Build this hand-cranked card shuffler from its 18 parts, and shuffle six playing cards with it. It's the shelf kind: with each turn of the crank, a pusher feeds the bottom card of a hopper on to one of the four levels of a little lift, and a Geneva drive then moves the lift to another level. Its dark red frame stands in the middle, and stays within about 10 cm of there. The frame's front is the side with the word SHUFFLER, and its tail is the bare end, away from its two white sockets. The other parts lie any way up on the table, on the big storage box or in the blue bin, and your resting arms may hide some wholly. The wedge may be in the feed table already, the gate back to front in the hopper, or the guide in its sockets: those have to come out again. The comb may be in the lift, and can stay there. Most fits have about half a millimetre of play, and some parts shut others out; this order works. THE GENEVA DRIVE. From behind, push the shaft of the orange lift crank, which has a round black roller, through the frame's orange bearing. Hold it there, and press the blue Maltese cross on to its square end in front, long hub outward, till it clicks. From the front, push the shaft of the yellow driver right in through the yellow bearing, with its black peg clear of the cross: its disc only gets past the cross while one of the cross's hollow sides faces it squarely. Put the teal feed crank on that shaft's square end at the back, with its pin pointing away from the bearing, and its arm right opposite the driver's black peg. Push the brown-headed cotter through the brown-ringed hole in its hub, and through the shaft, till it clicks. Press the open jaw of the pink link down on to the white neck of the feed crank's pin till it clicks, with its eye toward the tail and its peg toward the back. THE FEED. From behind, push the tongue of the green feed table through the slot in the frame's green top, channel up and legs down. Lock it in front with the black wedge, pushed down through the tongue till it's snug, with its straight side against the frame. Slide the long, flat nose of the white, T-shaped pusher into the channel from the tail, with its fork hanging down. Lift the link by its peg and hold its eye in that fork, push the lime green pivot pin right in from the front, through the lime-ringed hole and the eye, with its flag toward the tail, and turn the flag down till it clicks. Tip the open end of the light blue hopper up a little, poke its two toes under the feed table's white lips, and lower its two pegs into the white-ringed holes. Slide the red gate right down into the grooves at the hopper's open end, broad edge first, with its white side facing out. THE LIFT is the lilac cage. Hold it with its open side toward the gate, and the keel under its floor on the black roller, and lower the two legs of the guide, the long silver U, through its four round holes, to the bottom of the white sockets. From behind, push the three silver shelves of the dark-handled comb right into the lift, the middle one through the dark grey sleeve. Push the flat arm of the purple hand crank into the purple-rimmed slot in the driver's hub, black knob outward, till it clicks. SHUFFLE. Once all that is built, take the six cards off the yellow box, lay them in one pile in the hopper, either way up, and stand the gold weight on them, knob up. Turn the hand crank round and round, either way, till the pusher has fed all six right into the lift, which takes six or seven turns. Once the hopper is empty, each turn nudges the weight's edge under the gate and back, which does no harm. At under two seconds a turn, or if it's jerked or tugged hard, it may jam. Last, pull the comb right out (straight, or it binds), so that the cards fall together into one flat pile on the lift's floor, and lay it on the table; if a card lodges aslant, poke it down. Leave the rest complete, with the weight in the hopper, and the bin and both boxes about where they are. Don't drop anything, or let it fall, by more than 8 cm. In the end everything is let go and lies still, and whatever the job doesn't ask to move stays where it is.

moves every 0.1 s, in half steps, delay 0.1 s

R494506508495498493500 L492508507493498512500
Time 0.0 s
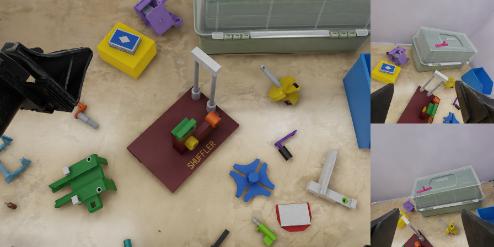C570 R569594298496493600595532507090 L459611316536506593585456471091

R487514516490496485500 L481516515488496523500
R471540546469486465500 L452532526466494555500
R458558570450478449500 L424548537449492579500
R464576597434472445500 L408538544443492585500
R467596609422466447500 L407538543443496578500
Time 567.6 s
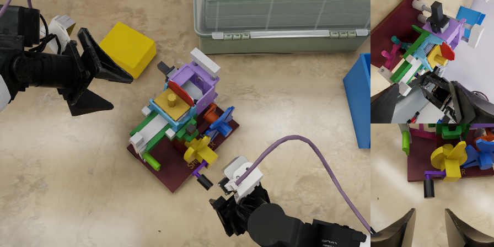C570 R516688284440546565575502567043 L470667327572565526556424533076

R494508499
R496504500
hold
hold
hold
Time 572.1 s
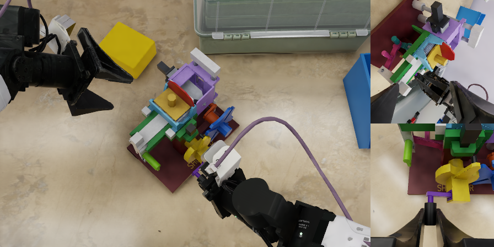C570 R509692292435547560569503572017 L470667327572565526556424533076

R506472510
R506476510
R508478511
R510478512
R510476515
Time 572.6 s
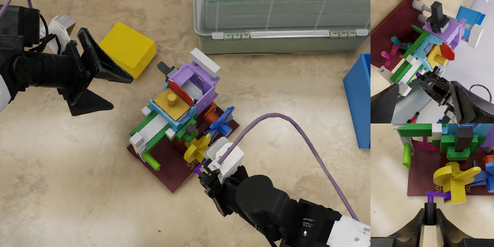C570 R509690292435546561569504572017 L470667327572565526556424533076

R514474516504502497490
R513474518504504497490
R516474520506504497490
R517476523506506497490
R519476524506506497490
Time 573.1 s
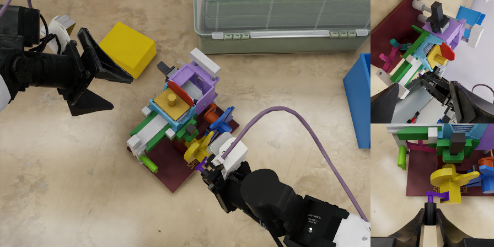C570 R511688293435546560569504572017 L470667327572565526556424533076

R520478526506506497490
R522478527507508495490
R522478527507508495490
R525482529507510495490
R526484532507510495490
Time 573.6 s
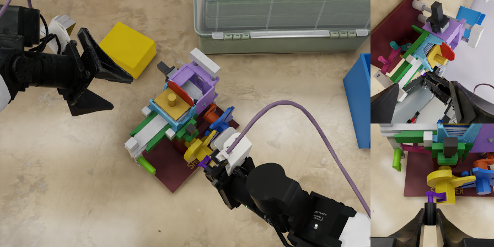C570 R512686295434546559569504573017 L470667327572565526556424533076

R528486533506510492490
R531490535507510490490
R533490536507512490490
R535492537507514490490
R537496538507514490490
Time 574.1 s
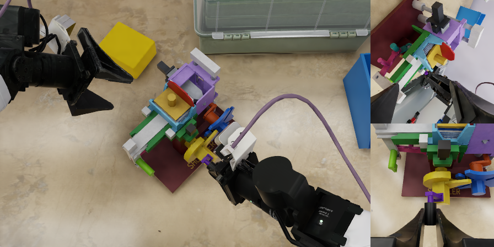C570 R514685296433546559568505573017 L470667327572565526556424533076

R538502536506512489490
R539506537506512489490
R540510535504512488490
R536512530505510487490
R532516526502508488490
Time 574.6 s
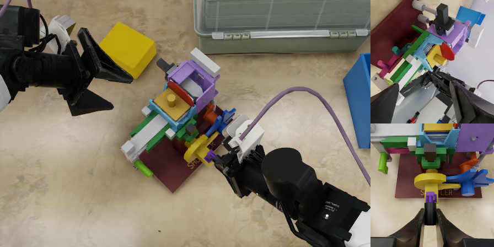C570 R517684300434546560569504572017 L470667327572565526556424533076

R529520522500504491490
R525522518499502493490
R518520509
R512520507
R514524508499498497490
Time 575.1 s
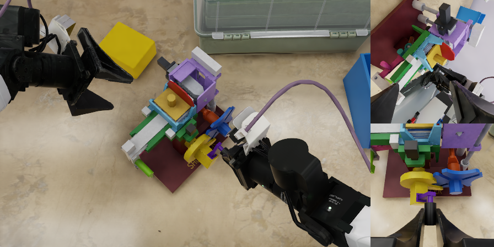C570 R520685303437547562571502571017 L470667327572565526556424533076

R518528509
R518528509
R514530508
R513530505
R513532505
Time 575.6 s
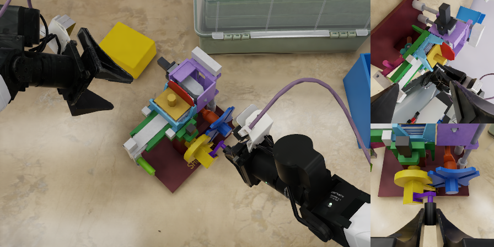C570 R522688305436547561570502571017 L470667327572565526556424533076

R512532504
R510530503
R509530500496498498490
R507530499
R505530498
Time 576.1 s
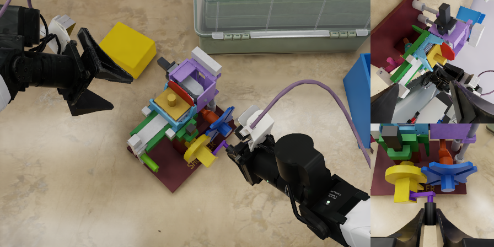C570 R523691307437548561570502571017 L470667327572565526556424533076

R506534497
R505532496
R503530495
R501530494
R501530494
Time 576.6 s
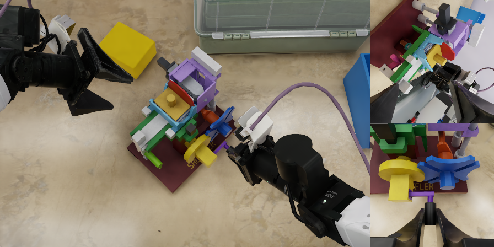C570 R524695307437548561570502571017 L470667327572565526556424533076

R500530491
R500526491
R498524490
R498526490
R497528489
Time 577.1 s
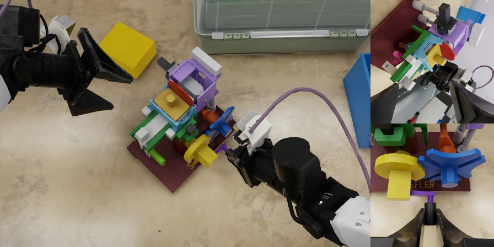C570 R524698307437548561570502572017 L470667327572565526556424533076

R495528488
R497524489
R495522488
R496520486499502502490
R494522486
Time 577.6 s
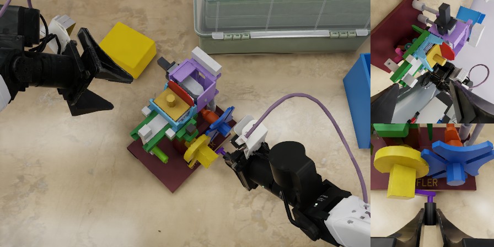C570 R523701306436548560569502573017 L470667327572565526556424533076

R492522485
R492520485
R492518485
R492516485
R491514484
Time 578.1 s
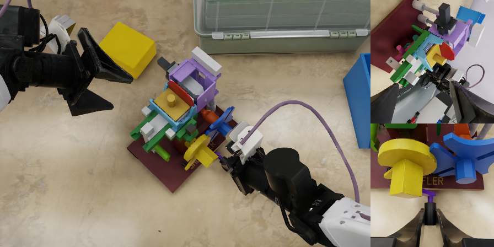C570 R521704304435548559568501573017 L470667327572565526556424533076

R489514483498504504490
R490512485
R490510485
R488508484
R486508484
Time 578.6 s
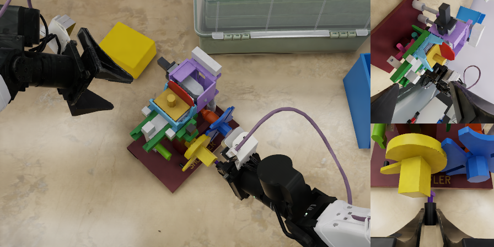C570 R519705302435548559568501573017 L470667327572565526556424533076

R485506481
R488506484
R488502484500504504490
R488500484499504506490
R484500483499502506490
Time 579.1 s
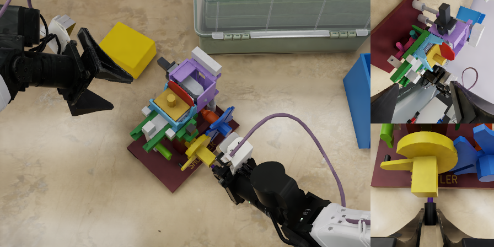C570 R517706300436548560569501573017 L470667327572565526556424533076

R483498482499502506490
R484498483
R484494483
R485492485
R485490485
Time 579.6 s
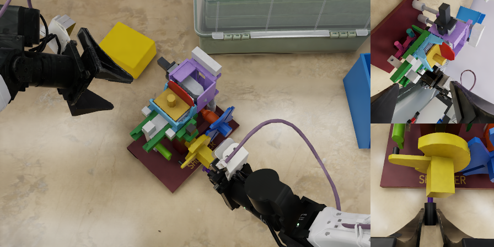C570 R514706297435547560568501573017 L470667327572565526556424533076

R485488485
R484488487
R484484487
R484484487
R484480487
